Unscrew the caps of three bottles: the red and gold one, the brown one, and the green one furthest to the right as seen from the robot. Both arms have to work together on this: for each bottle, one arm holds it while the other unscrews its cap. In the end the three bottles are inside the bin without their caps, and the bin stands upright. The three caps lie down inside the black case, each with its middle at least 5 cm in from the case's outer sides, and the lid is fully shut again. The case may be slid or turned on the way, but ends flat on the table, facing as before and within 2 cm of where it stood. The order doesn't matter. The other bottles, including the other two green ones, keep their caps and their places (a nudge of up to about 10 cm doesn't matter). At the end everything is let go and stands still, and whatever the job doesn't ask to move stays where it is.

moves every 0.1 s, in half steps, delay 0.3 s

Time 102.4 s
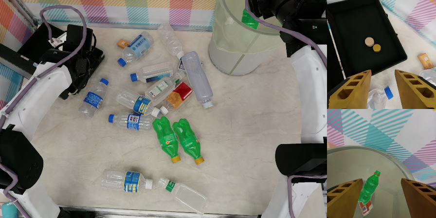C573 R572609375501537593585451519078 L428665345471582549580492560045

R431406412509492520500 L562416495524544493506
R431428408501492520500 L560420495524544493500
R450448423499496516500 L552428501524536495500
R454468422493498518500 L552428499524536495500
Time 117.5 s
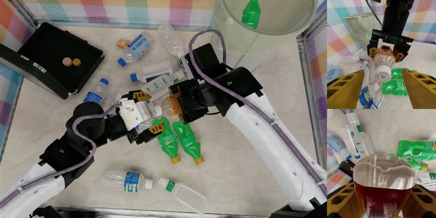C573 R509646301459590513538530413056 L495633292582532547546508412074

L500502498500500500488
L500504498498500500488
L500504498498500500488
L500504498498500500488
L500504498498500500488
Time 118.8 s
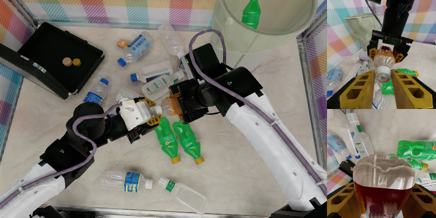C573 R509646301459590513538530413056 L495633292583532547547508412030

L498506498461486478494
L498504498421472456504
L498504498388460438500
L498504500372452429500
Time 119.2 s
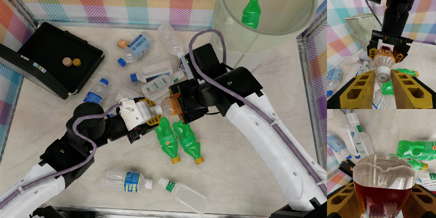C573 R509646301459590513538530413056 L495633292583532547548505412030

L498504498363450424500
L500502498359450420500
L500500498357448418500
L500500498357450418500
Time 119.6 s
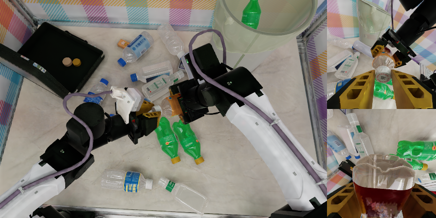C573 R509647301459590513538530413056 L495633293582532548558447438030

L502498496357450418500
L502496496359450418500
R494498498 L489490489398466440500
R494498496 L479486481436480462500
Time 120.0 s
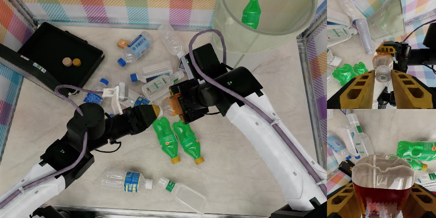C573 R510647301459590514538530413056 L494634293581533549536407504030

R492498496 L473482476467494478500
R492498496 L477482475483500487500
R494498496 L479484477492502492500
R496498498 L479492477494504498500
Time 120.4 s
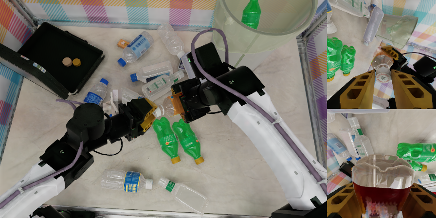C573 R511647302460590514537530412056 L493634293581533549510411545030

L477496479494504500500
L475494479494504500500
L475496477496504500500
L475498477496504500500
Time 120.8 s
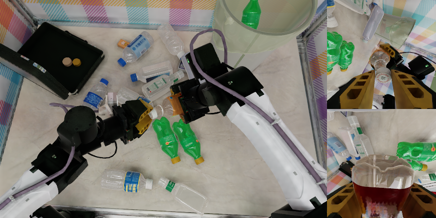C573 R510647301460590514538530412056 L491631291581531549506412546030

L479500479496504502500
L485500483496504502500
L489502485496504502500
L491502486496504502500
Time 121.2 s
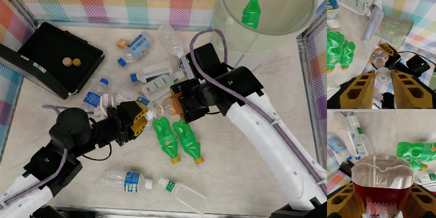C573 R510647301459590514538530412055 L488630290581531549506412547030

L491500486
L491500486
L493498490
L496500494
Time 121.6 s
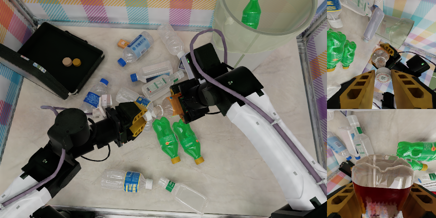C573 R510647301459590513538530412055 L488631289581532549506412548030

L498504496
hold
hold
hold
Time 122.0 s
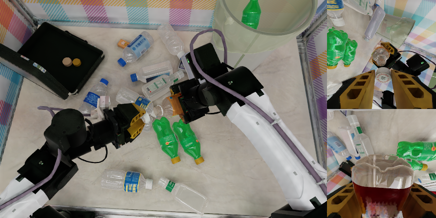C573 R510647301459590513538530412055 L487631288582533547507413549030

hold
R515482521510504501500 L491506527502492508500
R528464540520508503500 L485512551501484514500
R539450554528510502500 L480516567501478520500
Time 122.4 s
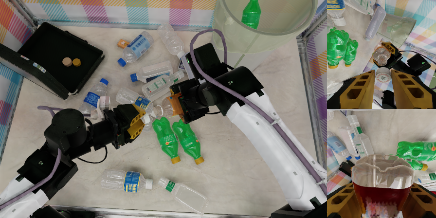C573 R510647301459590513538530412055 L487631288582533547507413549030

R552434565536514502500 L477516581499476524500
R562418569542514500500 L473516588502472528500
R564408565546514499500 L469518586502472530500
R568396562550514497500 L465526582500472532500
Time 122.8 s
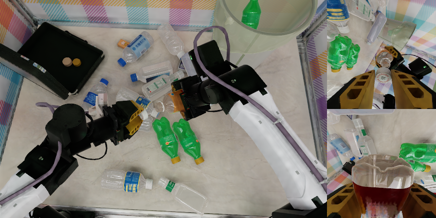C573 R512645306458589519534535413055 L485633293577539551511414550030

R571394560552516495500 L460530580500472534500
R573394558550516495500 L458530580498472534500
R577394556550518493500 L456532579498472534500
R579392554550518491500 L452532575498474534500
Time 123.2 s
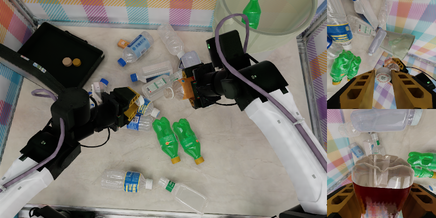C573 R519636314458584535528548417055 L480635304566548558516415551030

R579388550550520491500 L450534573498474536500
R581384546552520491500 L448534569496474536500
R584380541552522491500 L448532567496476536500
R586378539552522491500 L445534563496476538500
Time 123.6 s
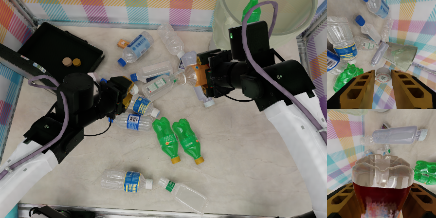C573 R528627320462578550523560423055 L475639313552557564523419554030

R568400528542518492500 L457528549496482530500
R569398524541518490500 L456530545496482530500
R573392520543518488500 L451530547494482532500
R585380519547522487500 L445534555494480536500
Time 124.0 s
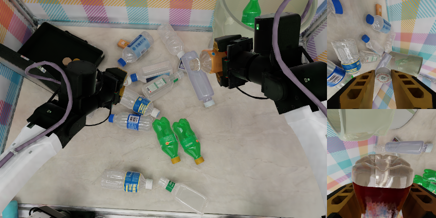C573 R537617325468570564518571431055 L469643321538564566530423557030

R573390516543520490500 L454528545496482530500
R575386520545520487500 L452532539494482530500
R578386526545518483500 L446532539492482535500
R588382533549520481500 L439532548492482537500
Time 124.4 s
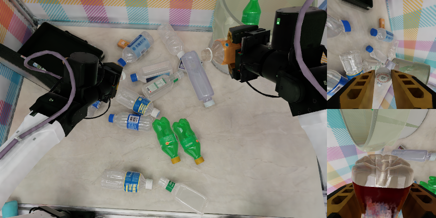C573 R544609328473564572515577438055 L463645326527569567535428560030

R573398524541518484500 L450528537494484530500
R570408536539516480500 L448532531490484533500
R569412548539514476500 L446534531490484535500
R580412566542514472500 L438536540488484539500
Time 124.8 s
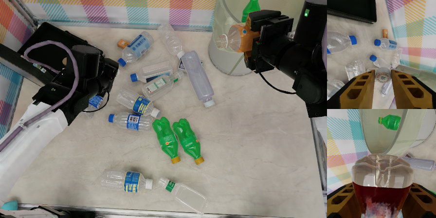C573 R552601332480555581516584447055 L457648331515573566540434564030

R567442558533514474500 L446532529490486533500
R560470569524512473500 L443532525488486535500
R555478579522508469500 L441532523488486537500
R561470595526508464500 L435534528486484539500
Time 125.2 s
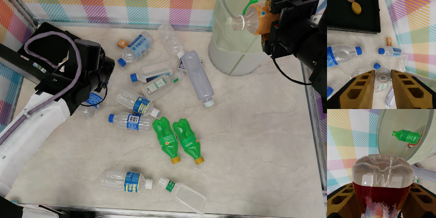C573 R559591338486544589521589459055 L451651335503577564545442567030

R556472571524510471500 L445534521488486533500
R558480567522508469500 L443534517486486535500
R558482569522508467500 L441532515486488537500
R565484584524508465500 L433532522484486541500
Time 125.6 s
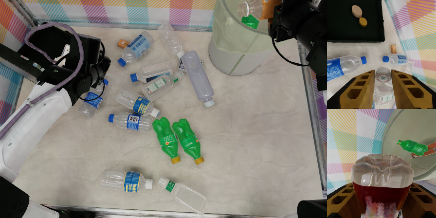C573 R563592350490541590530588463055 L445653338492579561549450571030

R558488567520508471500 L443530515486488535500
R560500565518508469500 L441530513484488535500
R562498565520508465500 L438532509482488537500
R569494578524508461500 L431532514480488541500
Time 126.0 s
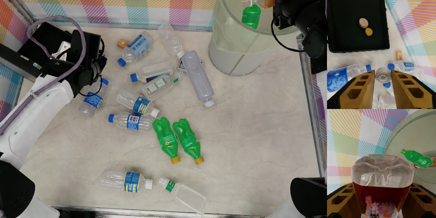C573 R567595360493538592540586468055 L439655340481580557552459575030

R560490561520508469500 L442530507484488535500
R553508557516506463500 L432534504478488541500
R547518555515502455500 L422534504475488548500
R541504546516502461500 L434528506478490541500
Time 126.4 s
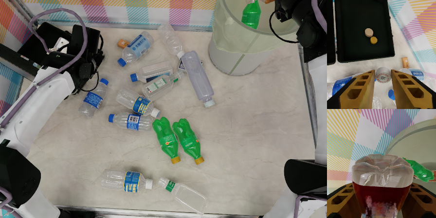C573 R572599369496535593551581471055 L433657343470580552555469578030

R530514542513498455500 L422540502476488541500
R522520537511496451500 L414548501472488544500
R512524535511492445500 L414556511476488537500
R502536534509490443500 L420566510478488531500
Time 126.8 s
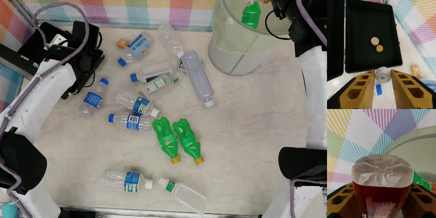C573 R573606375497536593564573474055 L426660344459579546556482581030

R506536528506494456500 L444550503483490523500
R507528524504498470500 L458544506487490517500
R511512517507502480500 L465540510491492515500
R515502515509506485500 L465544510493492512500
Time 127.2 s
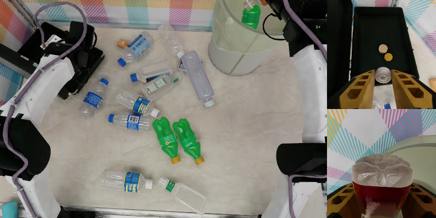C573 R572610377497535593579558481055 L415668346449578537554494584030

R515496513509506489500 L466542504491492513500
R515498513509508489500 L470542504493492512500
R513496509508506492500 L474540507493492510500
R510498507506504496500 L477538511495492510500
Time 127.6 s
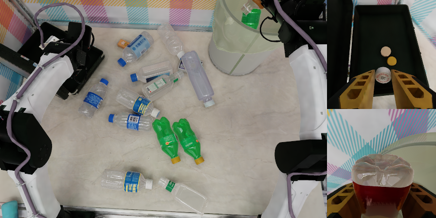C573 R572612378497536593583554482055 L412671348448578535552497585030

R506496504 L477536511497492510500
R502498502 L476536509497492510500
L476536509496494508500
L479536511496494508500
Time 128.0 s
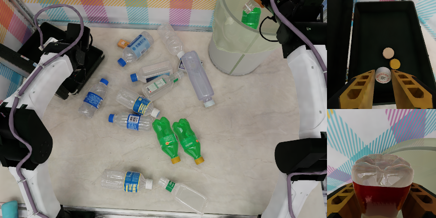C573 R573612380500533595584551482055 L410673348448578533551498586030

L481532511496494508500
L487526511498494508500
L491524511498496508500
L492522508498496508500
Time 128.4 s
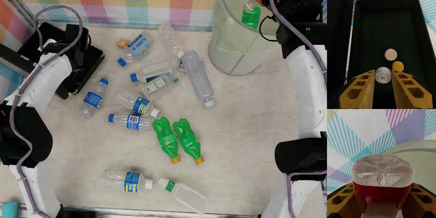C573 R574612380500532595584551482055 L408675348447579531550499587030

L490522509498496508500
L490520505498496508500
L492510502500496508500
L494498502502496506500
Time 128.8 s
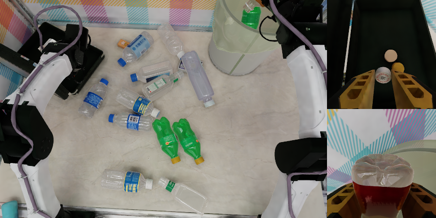C573 R574612380500532595584551482055 L408677349447579531550500587030

L496492502
L498494502
hold
hold
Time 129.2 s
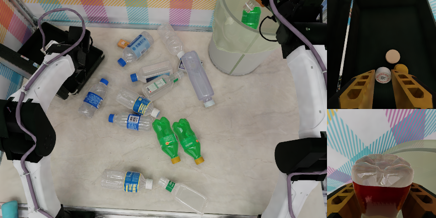C573 R574612380500532595584551482055 L407679349444577530549502587030

hold
hold
R500516494490500501500 L502502500500500498514
R499532488482500501500 L502502500500500498513
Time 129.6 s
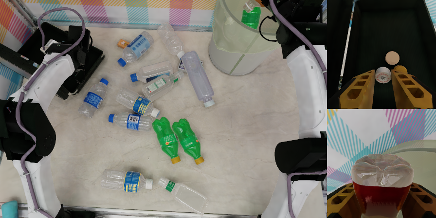C573 R574612380500532595584551482055 L407678350443577530549502587030

R499546484476500499500 L502502500500500500508
R501550482472500500500
R501536486478500499523
R500524492486500501523
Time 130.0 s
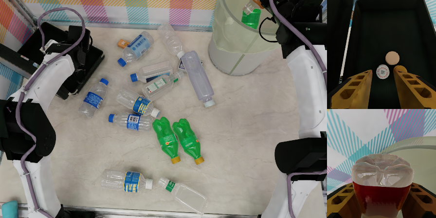C573 R574615379500537593584550480055 L407678350443577530548501588042

R500518494490500501514
R500512496494500500500
R500510498
R500510498
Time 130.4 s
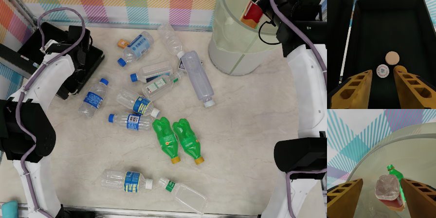C573 R573618377500543590584549476077 L407678350443577530548501588042

R500508498 L520484495500502502500
R500506500 L540468492500504504500
L557452487502506506500
L573438484502508508500
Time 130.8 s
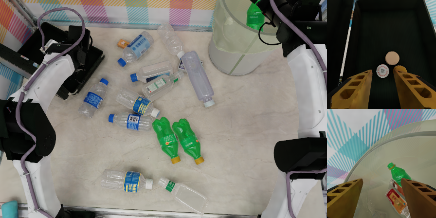C573 R573619377500545589584548475077 L407678350443577530548501588042

R500468496508500500500 L571430480502508508500
R501436490516500499500 L559420479504506508500
R501424488518500499500 L539424478504504508500
R501390480528500500500 L536412466507502510500
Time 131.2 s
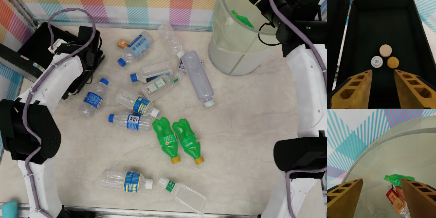C573 R573620377500546589584548475077 L417676350443575534552501586042

R501356474536500500500 L540396458509504514500
R501358474536500500500 L532400462509502512513
R486338457538496496500 L526392430513504521513
R486362461532496496500 L508422435509500518507
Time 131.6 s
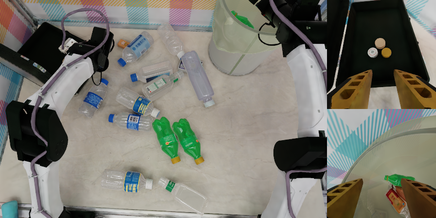C573 R573619377500545589584548475077 L424672348441572536554502584042

R473360447530494492500 L505414412513500525500
R456378438523488487500 L509406419522502527511
R442396425515484481500 L511402409524502531511
R435406416511482479500 L515396419530502528506
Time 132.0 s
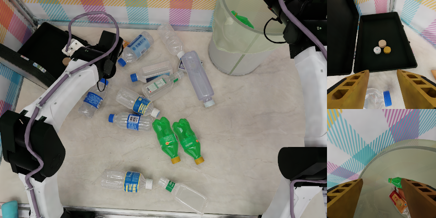C573 R573606373500537593584550480077 L428663340436565540555503583054

R456420432509486483500 L507414448525500521500
R464440424503486482500 L493426446523498521509
R467460418499486480500 L483430439523496525509
R461472406495484478500 L482430427522496527505
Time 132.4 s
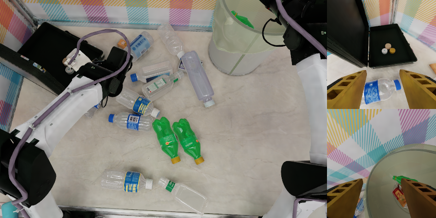C573 R563598365494535594589545489077 L432653328429553547558504582064

R454466396497480476500 L471436446523494525500
R456462390501478474500 L452450463521490523500
R464464390501480474500 L436466472517488521500
R470472392501480474505 L433474482515486517500
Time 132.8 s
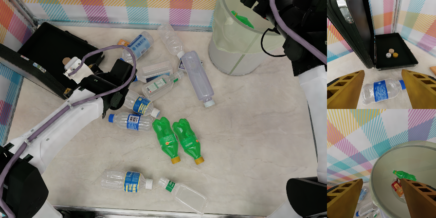C573 R557598356490541591593536494077 L431648321424540550556503583073

R474478391501478474505 L429472488515486515500
R476490393501480474500 L433470492515488515500
R482494393501480474506 L442472497511494511500
R482496391502478472506 L450472505509498510500
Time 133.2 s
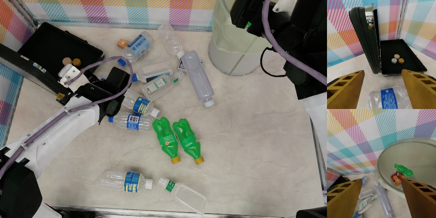C573 R551597342486545588597525503082 L422649319417531547550503586073

R488498393504480472500 L457470510506500506500
R492506394507480474506 L457472514506500504500
R496512398507480474506 L457474514504502504500
R501516404507482476500 L459478512
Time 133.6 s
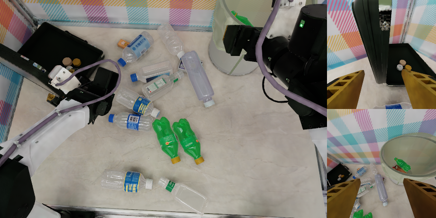C573 R547601327482550585598514512087 L414651320415527545547503588073

R500500434509486481500 L474476507504504500494
R502490460509492489500 L488472505504504498494
R503482478510496493500 L498472500504506498488
R503488482508498496500 L500476496502506498488
